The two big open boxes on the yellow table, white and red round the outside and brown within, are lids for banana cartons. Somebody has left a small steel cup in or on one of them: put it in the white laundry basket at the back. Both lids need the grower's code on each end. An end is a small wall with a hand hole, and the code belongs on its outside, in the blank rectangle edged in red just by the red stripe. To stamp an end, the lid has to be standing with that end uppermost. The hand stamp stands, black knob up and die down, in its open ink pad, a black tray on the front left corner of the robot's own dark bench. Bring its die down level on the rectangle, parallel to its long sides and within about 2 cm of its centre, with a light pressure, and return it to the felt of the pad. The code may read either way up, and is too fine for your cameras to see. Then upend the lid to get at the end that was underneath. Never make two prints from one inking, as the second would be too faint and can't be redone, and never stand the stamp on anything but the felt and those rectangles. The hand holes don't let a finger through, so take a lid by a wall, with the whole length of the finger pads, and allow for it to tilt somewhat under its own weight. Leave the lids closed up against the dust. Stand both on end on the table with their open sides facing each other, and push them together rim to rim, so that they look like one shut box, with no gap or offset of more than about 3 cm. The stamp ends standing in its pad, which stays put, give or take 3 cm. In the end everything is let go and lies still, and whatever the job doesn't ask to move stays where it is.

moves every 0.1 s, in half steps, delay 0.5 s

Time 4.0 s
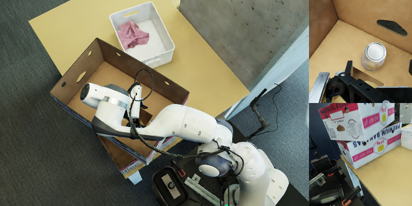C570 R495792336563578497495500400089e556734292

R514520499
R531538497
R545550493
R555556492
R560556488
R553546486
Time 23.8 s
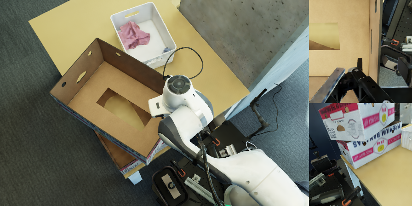C570 R518766326499600499584501446060e600701237

hold
hold
hold
hold
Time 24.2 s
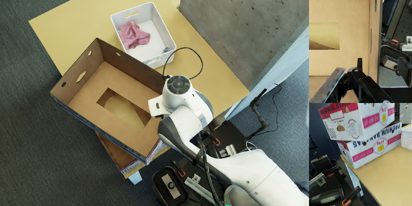C570 R518766325499600499584500446060e600701237

R502514499
R502528499
R500556500
R498580501
R495596504
R493604505
R491590505
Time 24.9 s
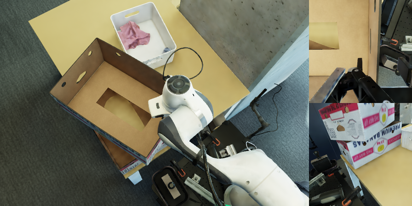C570 R519766325500600499584500446060e600701237

R491576505504500505500
R491556505504500505500
R491544504504498505500
R491532504504498505500
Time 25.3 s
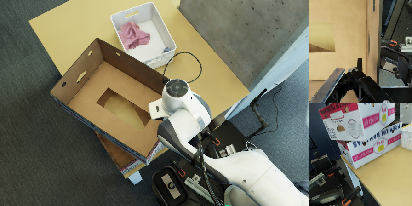C570 R520775324501600498584498446060e600701237

R489524504504498505500
R489518504504498505500
R488516502504498505500
R488516502504498505460
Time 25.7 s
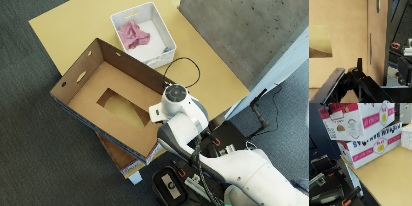C570 R520784325501600498584498446060e600701238

R488516502504498505460
R492514501503498503460
R496508500501498502460
R497504499501498502465
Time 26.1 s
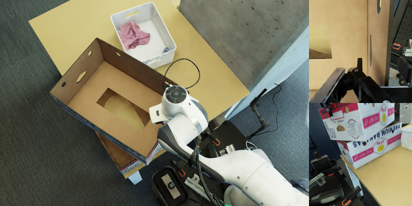C570 R520786325501600498584498445060e600701238

R497500499500498500476
R500498500500500500486
R500498500500500500495
R500498500500500500495
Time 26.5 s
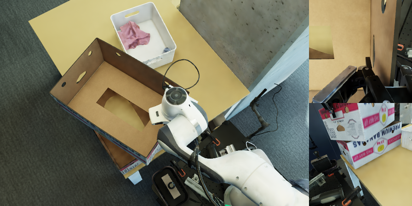C570 R519787325500600500584500446030e600701238

R500498500500500500495
hold
hold
hold
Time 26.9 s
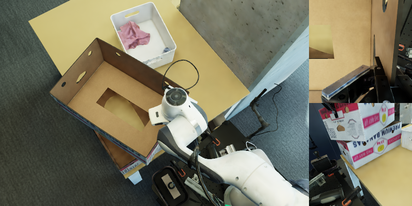C570 R518788325499600500584501446005e600701238

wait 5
R500488500501500502495
R500476500503500503495
R500456500505500507495
R501436502508500510495
R501408502512500515495
R503384501515500518495
R504374505517500515495
R508372505518498512495
R511388506516498509495
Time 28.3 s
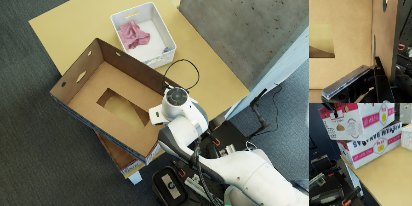C570 R518787325498600500584502446006e601701237

R511404506515498505495
R508424505512498504495
R507436508509498501495e508504486
R507450506507498502495e506502493
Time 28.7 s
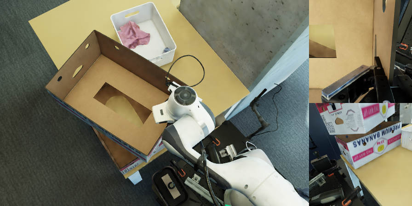C570 R519776326492600505584509447006e603702232

R505460509
R505466509
R505470509
R504470509
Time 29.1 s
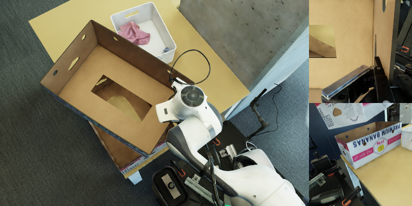C570 R520765327490599511585514449006e604703227

R503470507506502498495
R503472507
R501480504
R501488504
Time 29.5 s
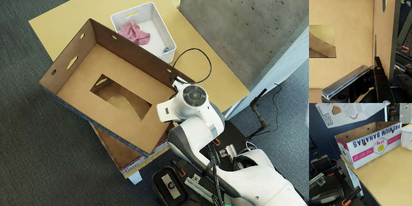C570 R521764326489599511585515449006e605703227

R503496503
R503502503
R503504503
hold
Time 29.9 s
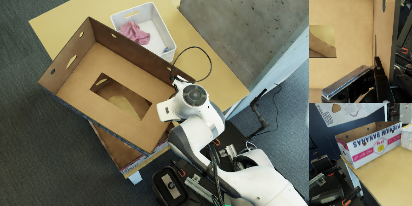C570 R521761327490599513585515450006e605703227

hold
R497504499
R497504497
R497504499
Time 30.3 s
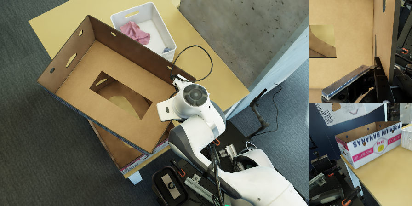C570 R521759327490599513585516450006e605704227

hold
hold
hold
hold
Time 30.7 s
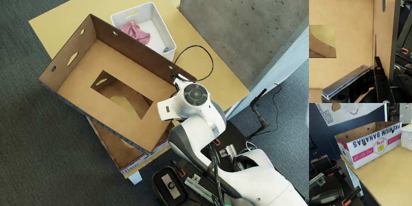C570 R521760328490599513585515449006e605704227

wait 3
R507490506504498499495
R515478511509496495495
R530456521515492488495
R541434527519490484495
R554406535527486475495
R566388539530484471495
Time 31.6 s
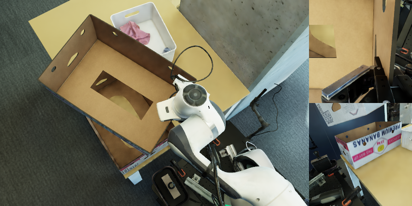C570 R521760328491599514585515449006e605704226

R572376541532484466495
R574374542533484464495
R572374543533486464495
R573376545530486462495e499502496
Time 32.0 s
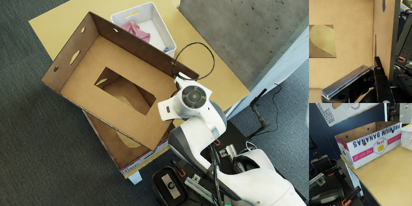C570 R526755331497598521586513451006e605704225

R571376545530486462495e498500501
R572376547530488462495
R573376549528488461495
R575374550528490461495
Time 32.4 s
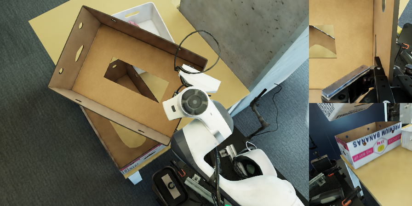C570 R536738338511592539591506459006e604705222

R576374552527490459495
R576376556529490459495
R573380560528488457495
R568384564528486455495
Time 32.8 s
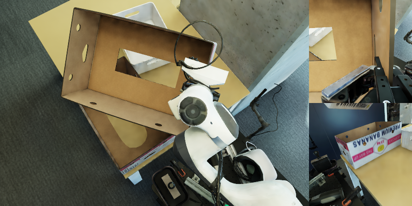C570 R546720344525579556594495465006e604706221

R565398563524486452495e506498504
R561410564524488450495e506498504
R557430564518488448495
R551450564514488447494
